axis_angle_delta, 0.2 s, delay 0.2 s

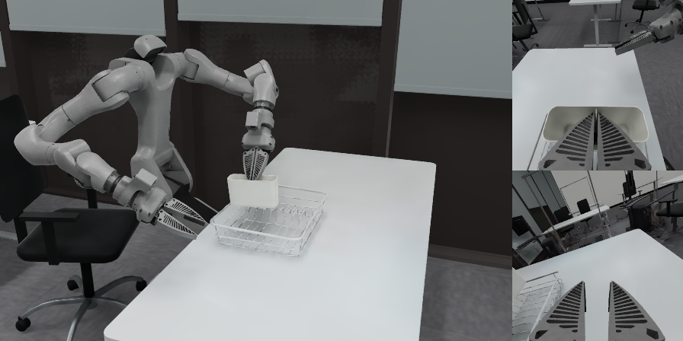R 405 -511 176, 89 12 -43, -4 -94 -33, 42. L 466 -241 219, 9 -65 -75, -100 -6 -7, 2. Camera 995 -1671 813, -32 88 -34, 94 34 0

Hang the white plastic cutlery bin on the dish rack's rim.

right position: 0.0 0.0 0.0; rotation: 0.90 -0.39 0.17 0.1; gripper: 4.4
left position: -3.4 -11.7 -0.8; rotation: -0.33 0.64 -0.69 4.9; gripper: 0.0
